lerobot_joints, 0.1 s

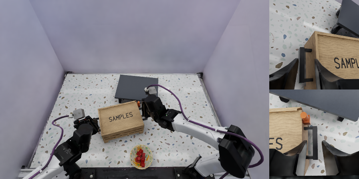R joints 44 84 54 -7 22 20, 327 -63 147, 78 24 -57, 24 -97 -8, 31. L joints -39 35 19 -11 -41 -38, 244 229 146, 93 9 -35, 21 -93 32, 30. Camera -110 21 871, 62 -2 -78, -2 -100 2
{"right_j1.pos": 43.8, "right_j2.pos": 84.2, "right_j3.pos": 53.6, "right_j4.pos": -6.9, "right_j5.pos": 21.8, "right_j6.pos": 20.5, "right_grip.pos": 36, "left_j1.pos": -39.2, "left_j2.pos": 35.0, "left_j3.pos": 18.8, "left_j4.pos": -11.0, "left_j5.pos": -40.8, "left_j6.pos": -38.3, "left_grip.pos": 35}

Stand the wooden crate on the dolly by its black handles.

{"right_j1.pos": 43.9, "right_j2.pos": 87.0, "right_j3.pos": 53.4, "right_j4.pos": -6.8, "right_j5.pos": 21.9, "right_j6.pos": 20.5, "right_grip.pos": 36, "left_j1.pos": -39.1, "left_j2.pos": 39.8, "left_j3.pos": 18.8, "left_j4.pos": -11.0, "left_j5.pos": -40.7, "left_j6.pos": -38.4, "left_grip.pos": 35}
